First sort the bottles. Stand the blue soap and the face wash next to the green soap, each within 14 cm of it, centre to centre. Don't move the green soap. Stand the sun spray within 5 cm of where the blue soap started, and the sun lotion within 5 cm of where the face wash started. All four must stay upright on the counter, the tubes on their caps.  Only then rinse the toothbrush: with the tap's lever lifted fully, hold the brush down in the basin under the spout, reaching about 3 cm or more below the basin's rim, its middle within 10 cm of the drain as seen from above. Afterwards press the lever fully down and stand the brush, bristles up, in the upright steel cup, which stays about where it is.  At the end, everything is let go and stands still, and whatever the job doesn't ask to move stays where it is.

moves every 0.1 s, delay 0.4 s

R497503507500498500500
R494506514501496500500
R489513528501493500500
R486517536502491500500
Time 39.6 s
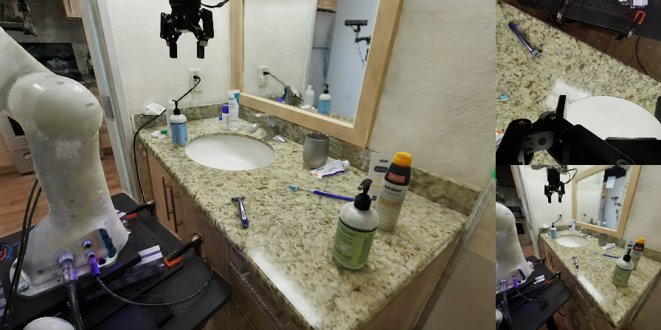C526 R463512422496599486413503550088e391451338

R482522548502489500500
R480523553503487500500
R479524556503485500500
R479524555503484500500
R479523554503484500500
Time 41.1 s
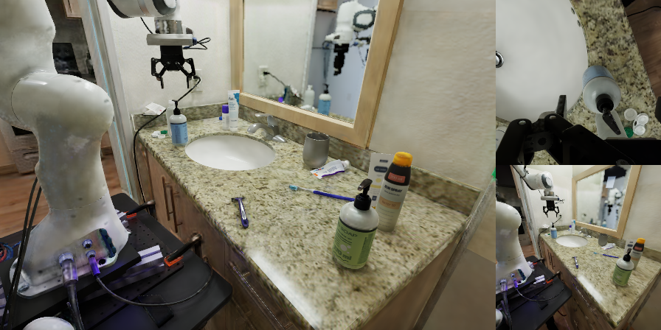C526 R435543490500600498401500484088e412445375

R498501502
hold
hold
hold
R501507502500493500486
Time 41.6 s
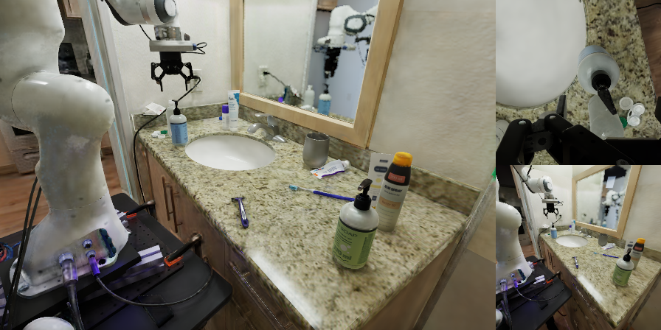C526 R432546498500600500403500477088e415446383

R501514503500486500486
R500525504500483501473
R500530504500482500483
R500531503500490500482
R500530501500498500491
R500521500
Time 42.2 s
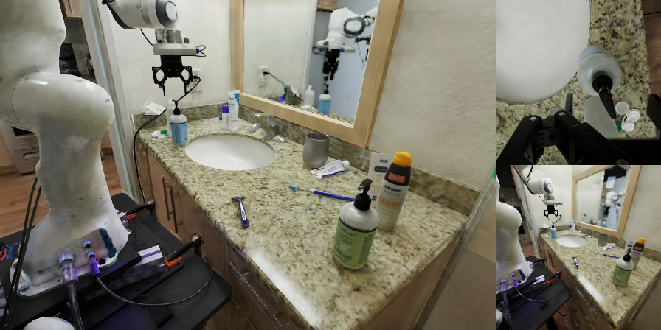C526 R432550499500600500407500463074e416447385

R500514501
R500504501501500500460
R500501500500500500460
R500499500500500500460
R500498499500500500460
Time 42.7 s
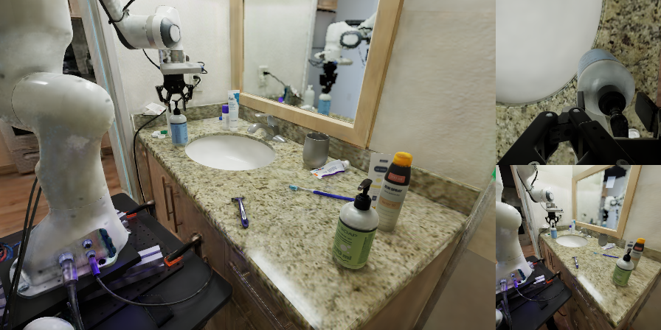C526 R432565499500600499412499452055e419449391

R500499499500500500467
R500499499500500500472
R500499500500500500472
R500499500500500500472
R501491499
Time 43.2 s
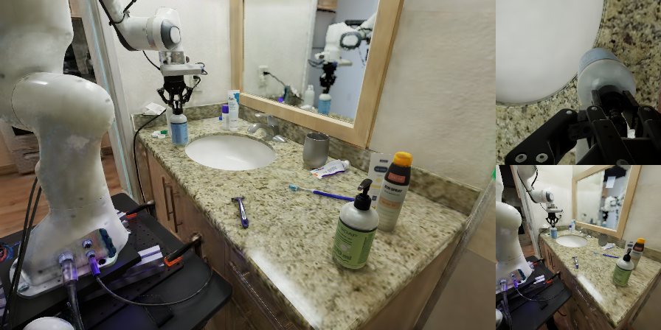C526 R432565500500600500412500452028e419449391

R501483499
R505473493
R509470488
R519479477500503500490
R525490470500505500490
R533500459500506500490
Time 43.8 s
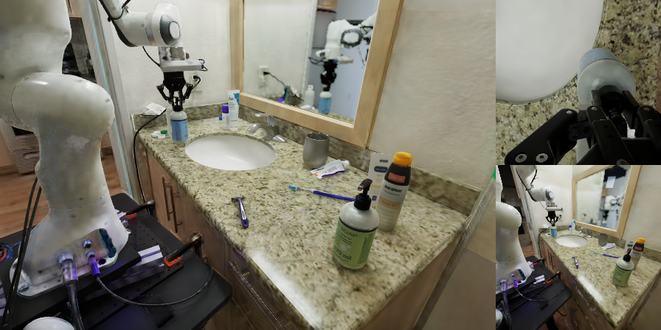C526 R433560499500600500412500452028e418448388

R537500456501508501490
R539499452501508500490
R539500453501508500490
R539500453501508500490
R540500453501508500490
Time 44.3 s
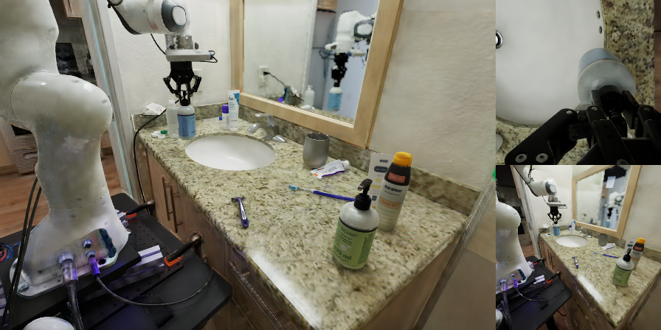C526 R446553483500600499408500460028e414445376

R540500453500508500490
R540500454500508499490
R541500453500508499490
R540499452500508500490
R540499452500509500490
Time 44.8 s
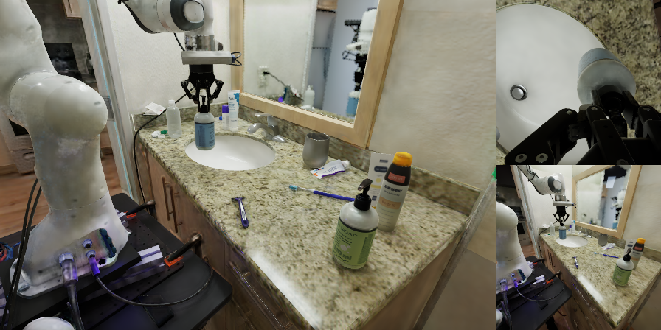C526 R468553457500600500403500476028e409444361

R541499453500509500490
R540499453500508499490
R540500453500508499490
R541499453500508499490
R542500454500508500490
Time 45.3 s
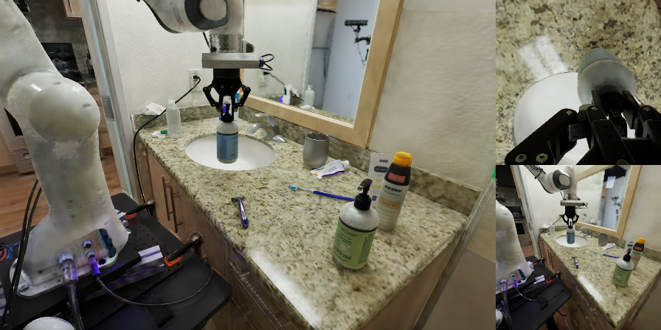C526 R489553431499600500400499493028e407444355

R543500453499508500490
R543500453499508500490
R542499454500508500490
R542500453500508500490
R541500456500508500490
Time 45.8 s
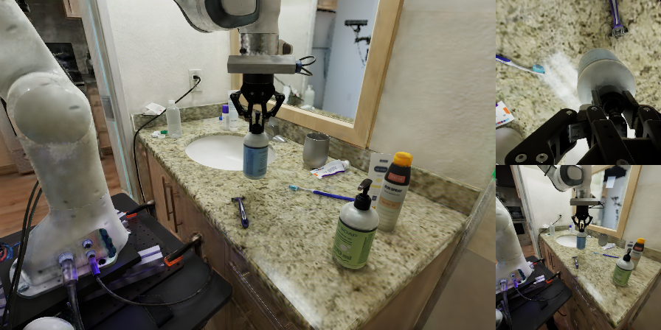C526 R510553405500600500401500510028e410444355

R540500458500507500490
R534503465500506500490
R528507470500504500490
R518517482
R514526489
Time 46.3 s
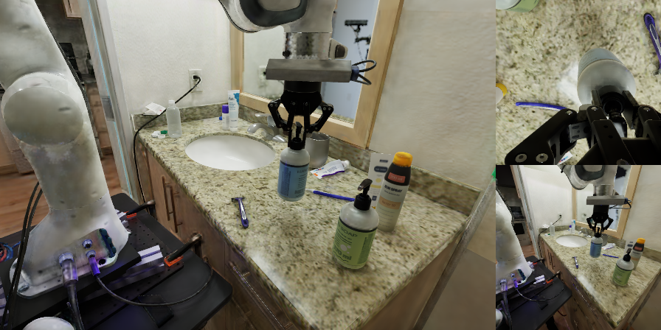C526 R532552380500600500403500526028e421444359

R507526496
R505519499
R502510501
R501509500
R502507500
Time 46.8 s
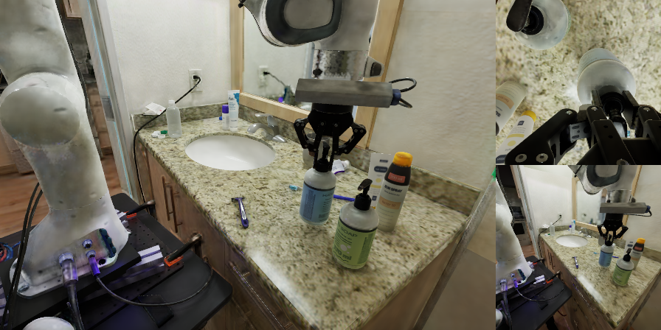C526 R542561368500600500405500531028e432446363

R502503500
R502502500
R502501500
R502501500
R502501500
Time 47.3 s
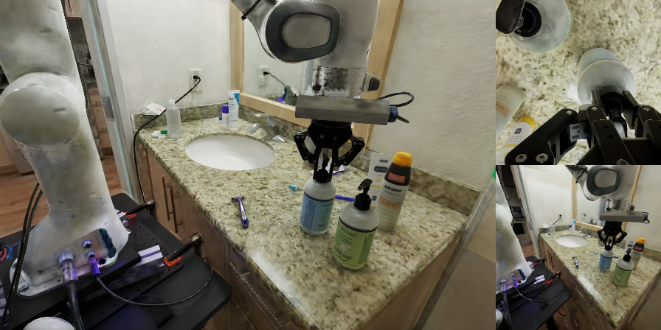C526 R542565368500600500405500531028e435447365

R501501500
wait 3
R500501500500500500528
R500500500500500500528
R500500500500500500528
R500499500500500500521
R500491500500500501511
R500484500
R499472500
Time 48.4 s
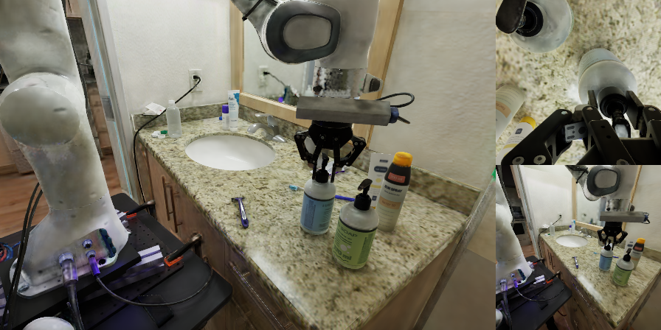C526 R543566368500600500405500531039e435447365

R498466499
R498468499
R500475499
R507487500499501500504
R513493500
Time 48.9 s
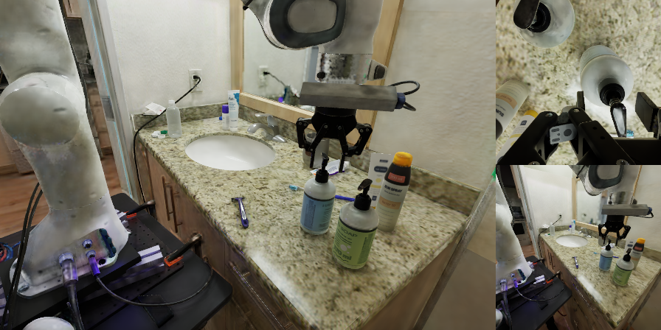C526 R543558368500600500405500530055e433446364

R524496500499500501513
R534496501500499501509
R547494501500498501521
R553494501500498501513
R551494501500499501516
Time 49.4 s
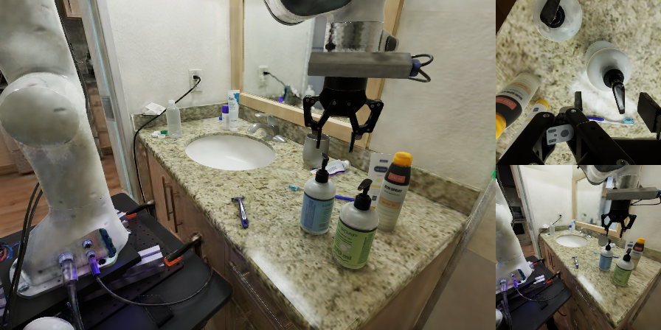C526 R547549368501600500405501531061e433447364

R546494501500499501507
R536493501500499501505
R530493501
R520495501
R513497500
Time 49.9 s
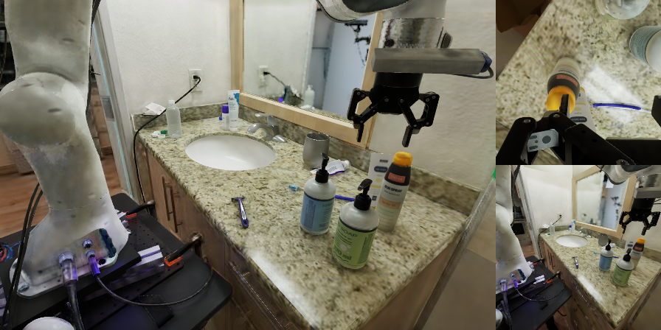C526 R574547369501600499404501528088e454456373

R505497500
R501498500
R499498501
R499498500
R499498500
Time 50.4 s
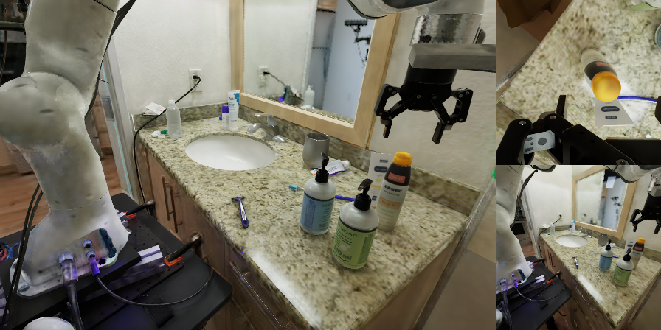C526 R584546369500600500404500528088e465464375

R499498500
hold
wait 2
R498507500500500500492
R498514499500500500492
R498527500500500499484
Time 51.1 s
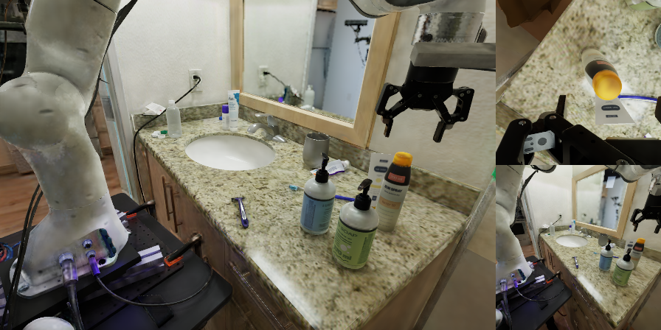C526 R584545369500600500404500528088e465464375

R499534500500499499491
R500536501500499499490
R502531500
R502520501
R502513501
R502505501501500500460
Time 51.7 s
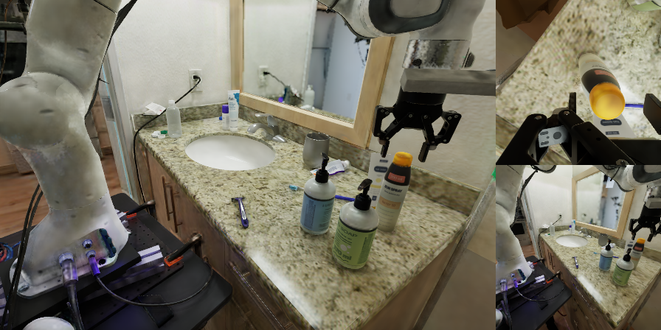C526 R583557369499600499404500527070e465465376

R501502500501500500460
R501500500500500500460
R501500501500500500460
R501500501500500500460
R501500500500500500460
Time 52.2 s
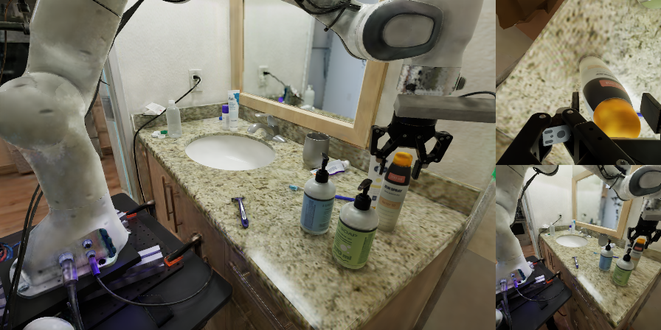C526 R583565369500600499404500528059e467466377

R501500500500500500460
R501500500500500500460
R500492500
R500484500
R498473500
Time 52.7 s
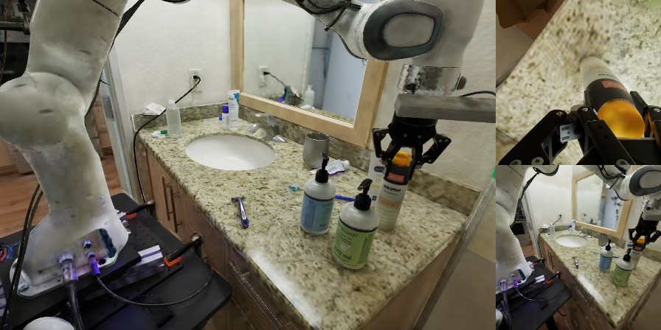C526 R583565369500600500404500527042e467466377

R496468499
R492477498
R489488498
R479497503500499500490
R471497508
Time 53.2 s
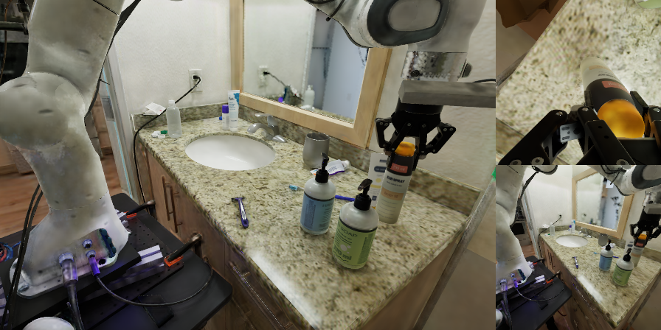C526 R583557369500600500404500527042e466465376

R458497520500497499490
R453499528499496499490
R450501537499496499490
R452501538500496499490
R453500539500496499490
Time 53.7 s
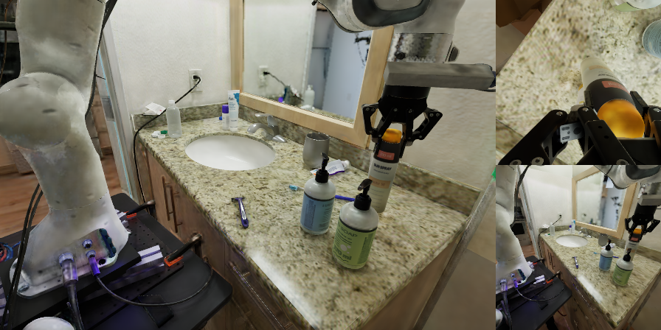C526 R573552372499600500403499526042e457458374

R453500539500496499490
R453500541500496499490
R453501540500496499490
R453500540500496499490
R453500541500496500490
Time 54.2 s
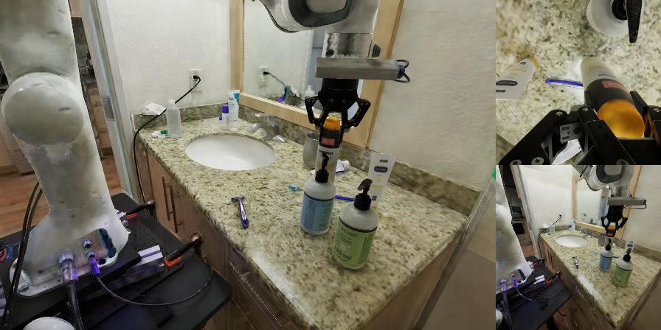C526 R548552392499600500402499518042e437448370

R453500540500496500490
R454500539500496499490
R453500539500495499490
R453499540500495499490
R453500540500495500490
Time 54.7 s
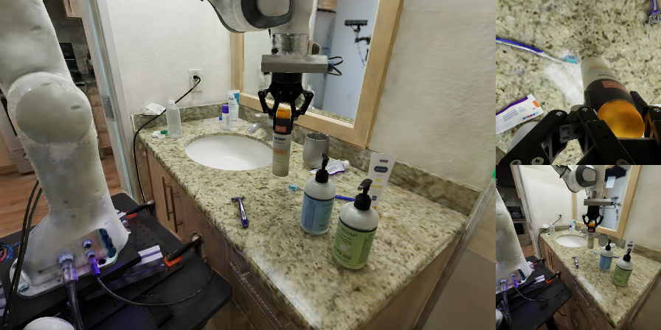C526 R523552414499600500400499510042e422444365

R453499540501495500490
R453499539501496500490
R453499540501496500490
R453500541500495500490
R453500541500495500490
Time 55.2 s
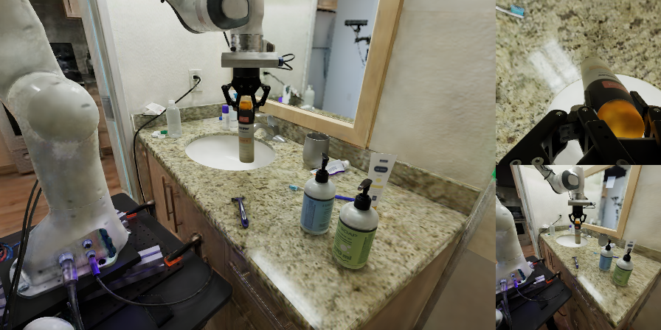C526 R498552436500600499400500500042e414444362

R454500541500496500490
R454500542501496500490
R455500541500495500490
R455500541500495500490
R454499542500496501490
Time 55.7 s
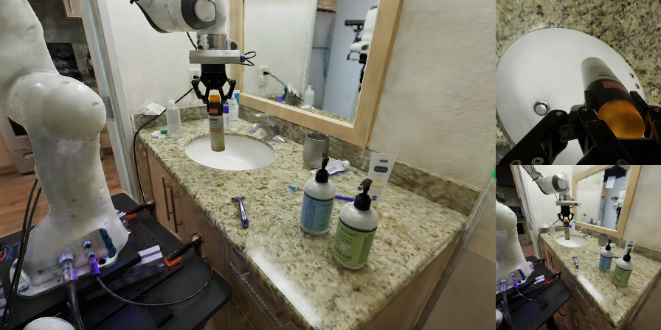C526 R470552460500600499401500490042e412444365

R454499541500496501490
R455499539500495500490
R457500539500495500490
R464504533
R471508528499499500490
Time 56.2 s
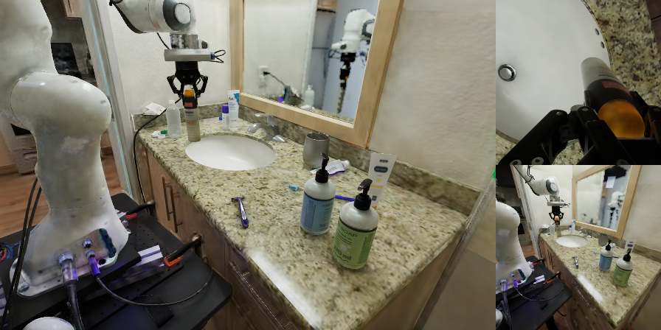C526 R448552480500600500402500482042e413444373

R482517518
R487524513
R496523505
R499518502
R500510500
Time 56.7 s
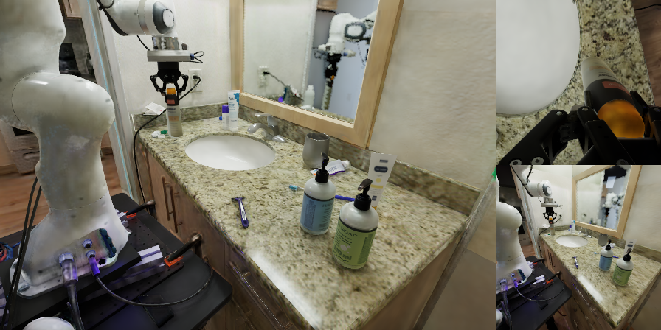C526 R428555497500600499403499476042e415447385

R500509500
R500506500
R500503500
R500503500
R500503500
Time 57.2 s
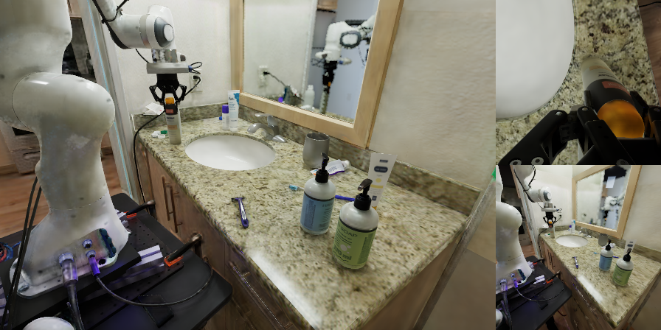C526 R426564500500600499403499476042e417449391

R500503500
R500503500
R500503500
R500503499
R500502499500499500526
R500501499500499500526
R500500499500500500526
R500499500501500500520
R500491500501500500511
R500484499
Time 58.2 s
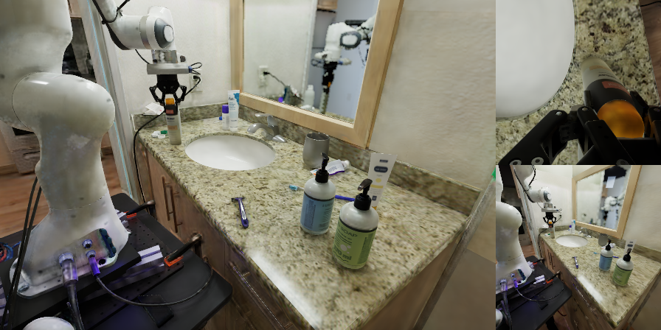C526 R426565500500600499403500475045e417449391

R500471498
R499463498
R501465499
R503472501
R511487508
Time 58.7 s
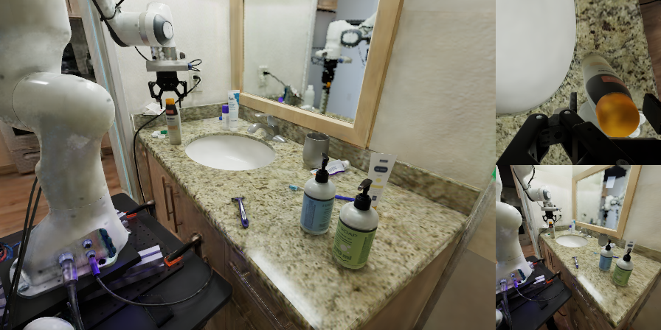C526 R426560500500600501403500476068e417448389

R517495512501499501500
R528501521502498501506
R535500528503498501506
R543498535504498501510
R546497538504498501505
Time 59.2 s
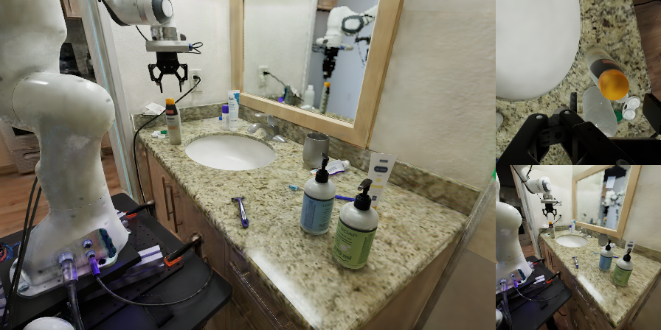C526 R429547502500600501403500476068e416447387

R548497539505497502508
R546497539505497502505
R546497538504498502507
R545496538504497502500
R542496536504497502500
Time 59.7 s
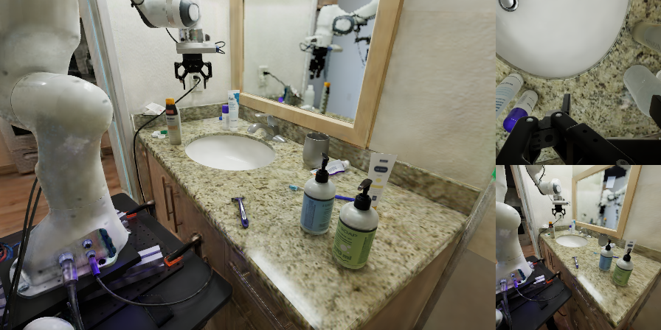C526 R450546519498600508404501473080e425453399

R540497533503498502500
R530497527502498501500
R524497523502498501500
R516497514
R511497509
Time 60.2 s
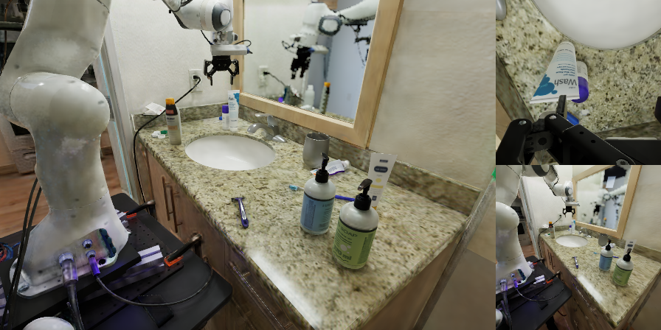C526 R475546538495598517405501469087e438466414

R504497504
R500498502
hold
hold
hold
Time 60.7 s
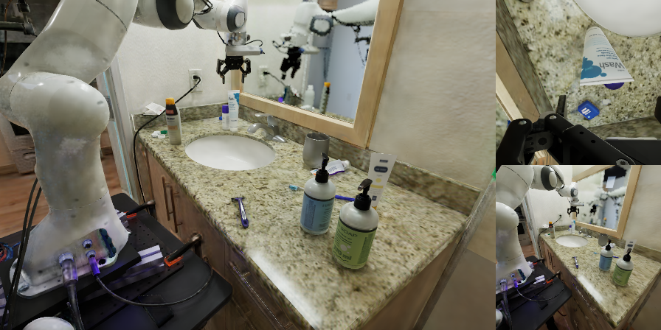C526 R485545547493598519405500468087e444478422

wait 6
R500506498501497501500
R501511497501493501500
R501520496501492501495
R501525497500492500495
R499527500501495500493
R500524502
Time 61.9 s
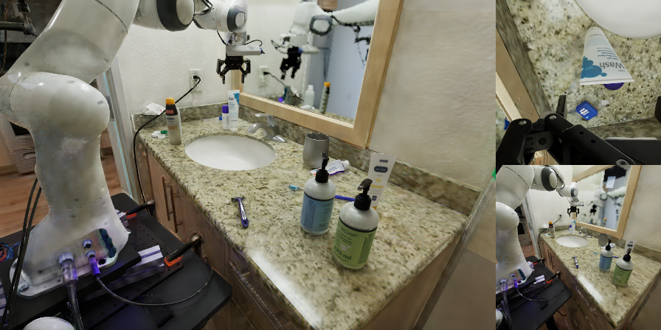C526 R485546547493598519407500464087e444479423

R500515501
R500509501
R500503502500500500460
R500502502500500500460
R500500502500500500460
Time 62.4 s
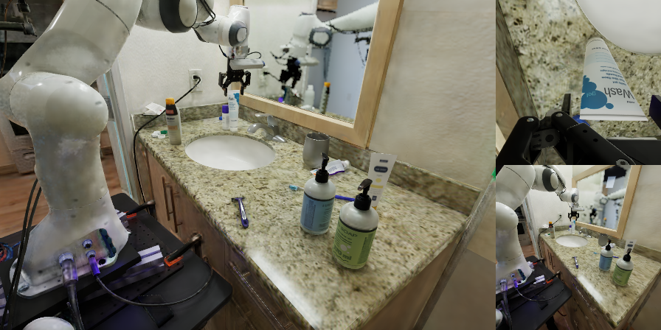C526 R486559545491598518410500455079e446480422

R500500501500500501460
R500500501500500501460
R500502501500500501460
R499501501500500500460
R499501500500500500460
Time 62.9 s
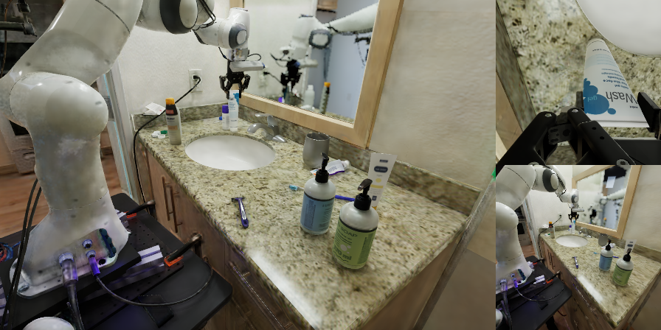C526 R486559545491598518411500455054e446480423

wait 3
R500493499
R500486498
R503471491
R505459483
R509462465500502500490
R511471454501503500490
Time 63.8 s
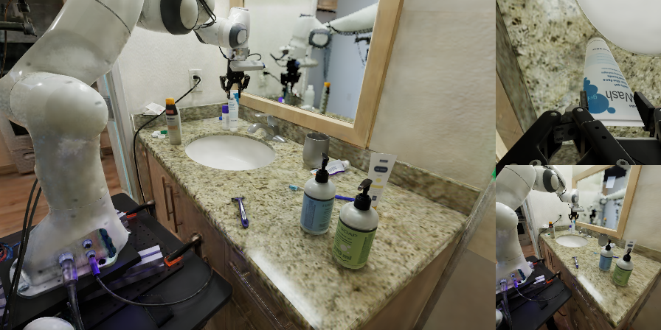C526 R486559546491598518411500455050e446479422

R514480444501503500490
R515480443501504500490
R517481442501504500490
R518482442501504500490
R519484441501504500490
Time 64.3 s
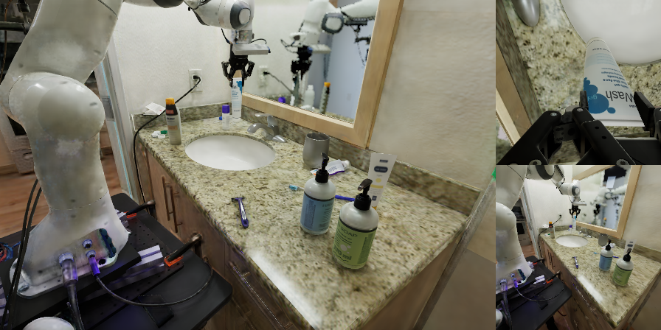C526 R492542527492598518409500459050e443465408

R520484442501504500490
R521485443501504500490
R522487443501504500490
R523489443500504500490
R524490443500503500490
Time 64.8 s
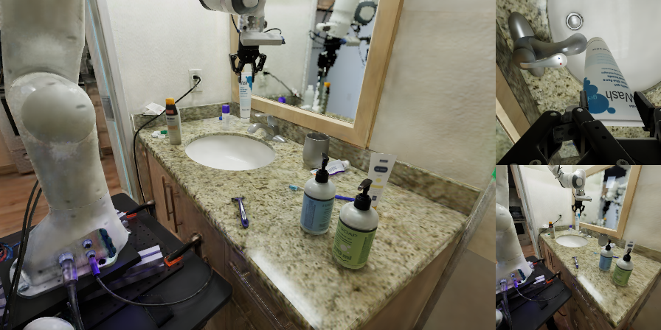C526 R501535499493598519406500466050e436452391

R526491445501503500490
R527493445501504500490
R528495445501504500490
R529497446501504500490
R530498447501504500490
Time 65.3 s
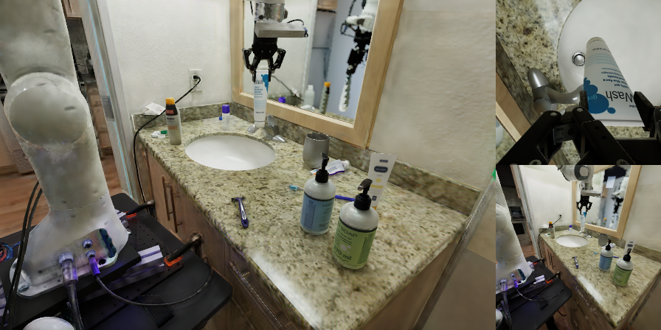C526 R515530469494598519404500473050e429447378

R529500447500504500490
R528502447500504500490
R528504446500504500490
R528507445501503500490
R528507446501503500490
